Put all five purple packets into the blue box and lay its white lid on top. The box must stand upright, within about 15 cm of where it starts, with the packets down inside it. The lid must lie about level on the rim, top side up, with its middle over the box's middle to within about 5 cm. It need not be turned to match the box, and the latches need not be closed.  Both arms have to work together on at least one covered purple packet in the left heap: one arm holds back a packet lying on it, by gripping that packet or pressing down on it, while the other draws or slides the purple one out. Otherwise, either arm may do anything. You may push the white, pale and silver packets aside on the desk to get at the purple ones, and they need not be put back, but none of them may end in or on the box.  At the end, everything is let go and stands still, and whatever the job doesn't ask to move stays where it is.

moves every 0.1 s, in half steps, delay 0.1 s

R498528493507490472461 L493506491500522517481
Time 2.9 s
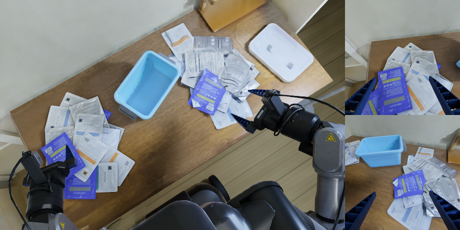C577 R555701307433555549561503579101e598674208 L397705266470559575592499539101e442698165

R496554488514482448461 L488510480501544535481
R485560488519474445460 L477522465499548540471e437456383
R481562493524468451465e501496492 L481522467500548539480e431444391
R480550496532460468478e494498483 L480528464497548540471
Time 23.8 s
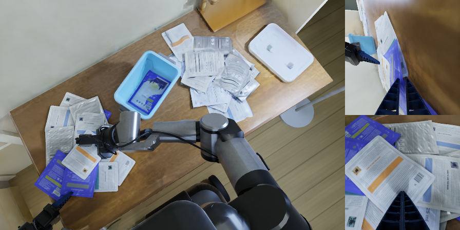C577 R421746275439579494489499599000e528677274 L401747230553551567467586460009e405672147

R494494498
R494494498
R496496499
R497498497
R498498499
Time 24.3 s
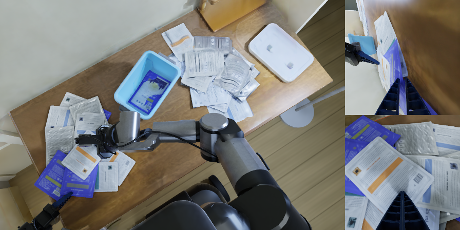C577 R421746275438578494489499599000e527677274 L401747230553552567467586460009e405672147

R498502499
R500508500
R502512501
R503514499
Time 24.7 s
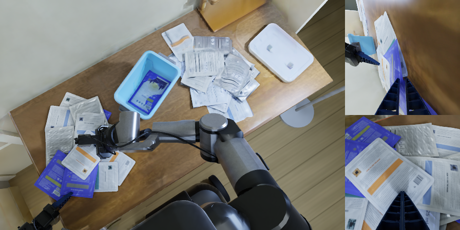C577 R420746276438578494489499599000e527677274 L401747230553552567467586460009e405672147

R503512499
R503508499
R505508498
R505506498
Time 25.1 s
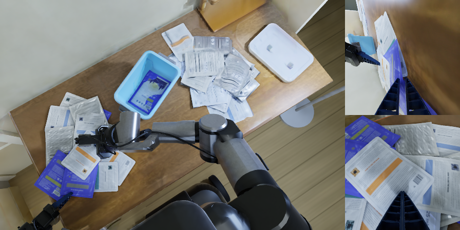C577 R420747276437578494489499599000e527677273 L401747230553552567467586460009e405671147

R505506498
R504506500
R503506499
R503504499
R504504500
R504504500
R503504499
R503502499
R504502500 L498472499503500497492
R504502500 L498446499507498494492
R503504499 L497434497509498493492
R504504500 L498436495509496493494
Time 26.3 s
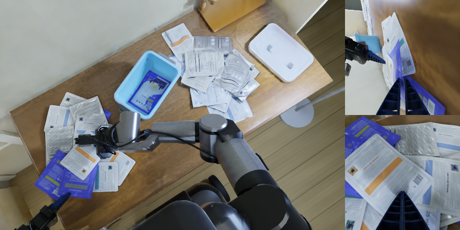C577 R420747275437578494489499599000e527677273 L401740229554548569470588462006e405669144

R504502500 L495442485509496495500
R506502500 L494448478506496496500
R506502500 L489458463503496497500
R506502500 L486464454501494498500
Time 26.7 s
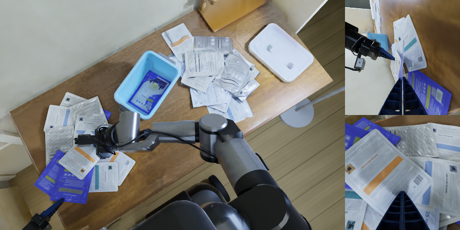C577 R420746275437578494489499599000e527677274 L399729224553544572474590465002e405663136

R504504500 L483472444500492500500
R504504500 L482476441500492500499
R504502500 L481478439500492500499
L481478439500494500499
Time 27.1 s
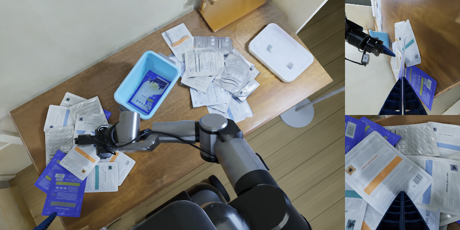C577 R420746275438578494489499599000e527677274 L396725214549545575475589463002e407658129

L481478439500494500499
L479480440499492502499
L486488464
L496494490
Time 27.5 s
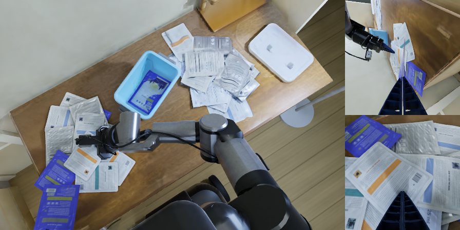C577 R421747275438578493489499599000e527677274 L393722202546546576476589461002e410653124

R499498502 L499494502
R497500501 L499496502
L499496504
L499494504
R499502502 L499496504
hold
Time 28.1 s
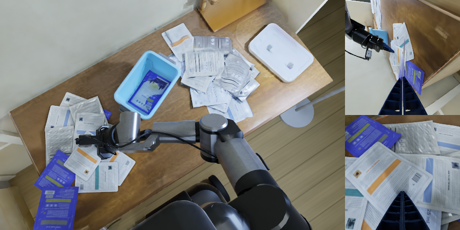C577 R421747275438578494489499599000e528677274 L392721201545546576476589461002e410652123

hold
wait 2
R524466505
R546430509
R576428515512492498500
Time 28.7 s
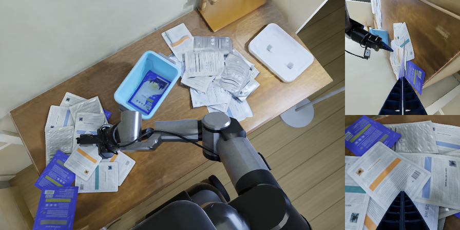C577 R424743276439579493489500599000e531676276 L392721201545546577476589461002e410652123

R599446511522484494500
R619466508529480488500
R624472506531476487500e595482516
R631480507532476485500e598482507 L522478541502506505499e492476499
